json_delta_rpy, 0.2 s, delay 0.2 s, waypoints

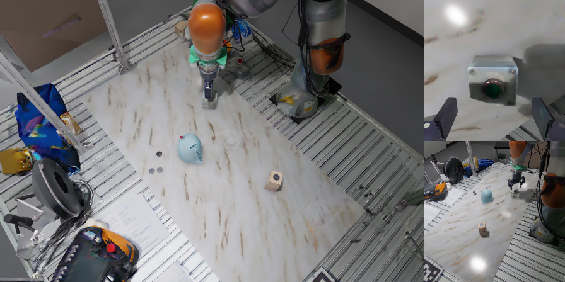R 327 -259 96, -3 2 -100, -71 -70 1, 87. Camera 842 320 1121, -31 -33 -89, -76 65 2

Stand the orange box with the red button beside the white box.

{"arm": {"position": {"x": 0.4, "y": -5.6, "z": 12.0}, "rotation": {"roll": -0.5, "pitch": -0.7, "yaw": 0.2}, "grip": 1.00}}
